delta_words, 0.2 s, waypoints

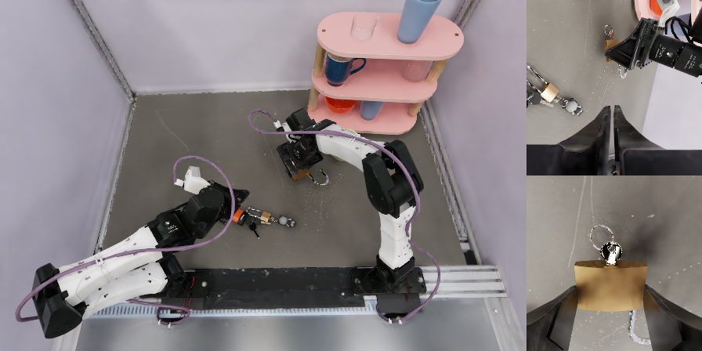R 80 919 523, -25 94 24, 84 10 53, 66. L -86 782 375, 34 47 81, 49 -83 27, 5. Camera 975, -3 88 48, 100 4 0

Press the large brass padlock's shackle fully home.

R left 6 up 38 near 14 tipnear 4 cw 15 tipleft 1 close 41 L right 10 up 16 near 13 tipaway 1 tipright 2 open 1
